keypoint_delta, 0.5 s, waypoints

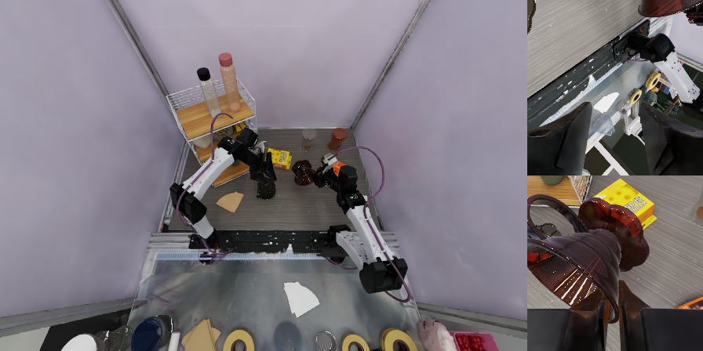R 210 754 427, -57 33 75, 81 9 57, 9. L 10 694 374, 70 71 -10, 70 -71 -11, 50. Camera 951, -2 87 49, 100 2 0

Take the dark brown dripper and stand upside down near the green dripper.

R490503474468446479444425474 L529484527516465488521482456
